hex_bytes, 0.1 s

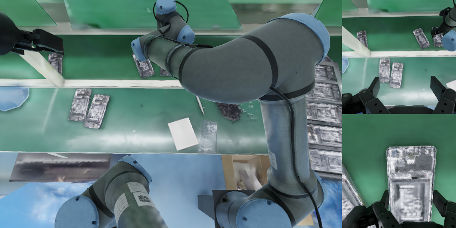R -21 752 613, 0 100 0, 100 0 -1, 75. L -303 332 303, -1 88 47, 100 2 -1, 88. Camera 749, 0 92 39, 100 1 0

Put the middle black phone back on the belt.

7FA8028037FE7F98048AB800800800800800800000
